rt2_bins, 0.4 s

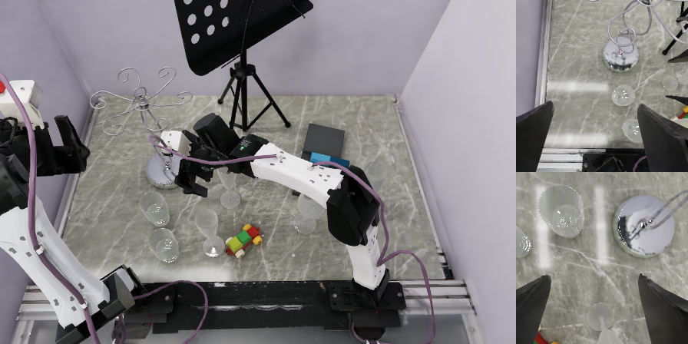R 280 169 198, 11 81 -58, 99 -5 12, 90. L 198 367 427, 85 0 -53, 2 -100 3, 89. Camera -180 5 966, 52 -3 -85, -2 -100 2

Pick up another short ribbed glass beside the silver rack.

0 124 140 105 123 137 138 1 133 140 137 127 120 126 1
